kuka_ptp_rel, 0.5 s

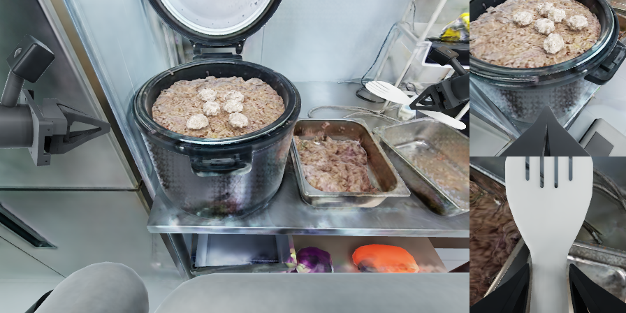R joints -26 54 4 -89 10 50 -64, 608 -441 222, 54 31 -78, 50 -87 0, 35. L joints 46 61 104 -143 78 56 -62, 358 271 338, 59 -64 -50, -74 -68 -1, 0. Torso joints 645. Base. Camera 65 61 571, 70 0 -71, 0 -100 0

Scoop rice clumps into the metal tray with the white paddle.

R: PTP_REL {A1 -7.02, A2 -1.29, A3 -6.40, A4 -4.61, A5 -1.54, A6 4.69, A7 -2.96}
R: GRIP(22.5)
